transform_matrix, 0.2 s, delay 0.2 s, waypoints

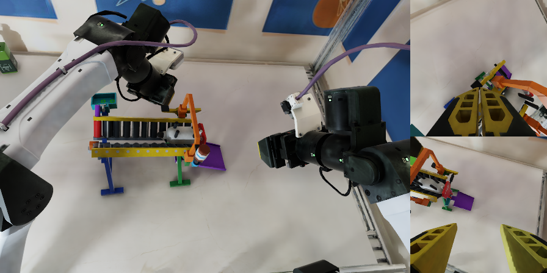R 275 -238 241, 61 20 -77, 32 -95 0, 70. L 425 1 194, 28 -36 -89, -55 -82 16, 0. Camera -1 -2 699, 53 -14 -84, -8 -99 12
right matrix: 0.726 0.322 0.608 0.275 0.249 -0.947 0.205 -0.238 0.641 0.003 -0.767 0.241; gripper: 0.070
left matrix: 0.791 -0.546 0.278 0.425 -0.440 -0.822 -0.363 0.001 0.426 0.165 -0.889 0.194; gripper: 0.000

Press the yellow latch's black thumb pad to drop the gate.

right matrix: 0.729 0.320 0.605 0.274 0.253 -0.947 0.195 -0.239 0.636 0.011 -0.772 0.240
left matrix: 0.788 -0.549 0.278 0.426 -0.443 -0.820 -0.362 0.001 0.427 0.162 -0.890 0.191
